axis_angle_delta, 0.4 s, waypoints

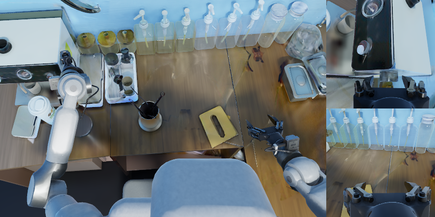R 417 -339 220, 79 20 -58, 23 -97 -1, 89. L 657 428 274, 70 39 -60, 64 3 77, 69. Camera 31 17 1312, 37 1 -93, 0 -100 -1

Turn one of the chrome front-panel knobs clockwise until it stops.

left position: -0.5 -0.7 0.5; rotation: 0.01 -0.88 0.48 0.2; gripper: 7.0
